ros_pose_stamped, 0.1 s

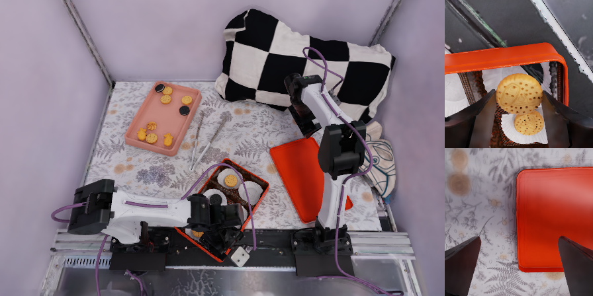R 413 -281 122, 14 -48 -87, -95 -30 1, 89. L -4 32 67, -27 -31 -91, -75 66 0, 48. Camera -180 6 971, 50 2 -86, 1 -100 -2
right_pose: {position: {x: 0.4134, y: -0.2811, z: 0.1224}, orientation: {x: 0.782, y: -0.569, z: 0.203, w: 0.156}}
right_gripper: {position: 0.0892}
left_pose: {position: {x: -0.0038, y: 0.0317, z: 0.0672}, orientation: {x: 0.403, y: -0.891, z: 0.086, w: 0.192}}
left_gripper: {position: 0.0479}

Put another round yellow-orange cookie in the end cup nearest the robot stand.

right_pose: {position: {x: 0.4133, y: -0.2814, z: 0.1225}, orientation: {x: 0.782, y: -0.568, z: 0.203, w: 0.157}}
left_pose: {position: {x: -0.0006, y: 0.0345, z: 0.0454}, orientation: {x: 0.411, y: -0.887, z: 0.087, w: 0.193}}
left_gripper: {position: 0.0351}
